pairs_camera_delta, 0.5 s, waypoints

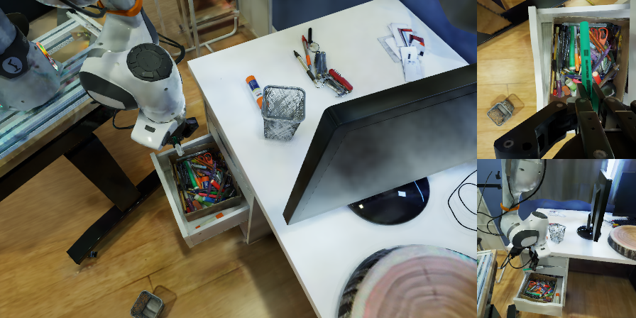R -166 -44 809, -7 32 94, 92 -35 19, 10. Camera 666, 0 -46 -89

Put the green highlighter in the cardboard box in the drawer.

position x=+11 y=+94 z=+193 rotation rx=+5.2 ry=-0.3 rz=+3.1 grip=-10
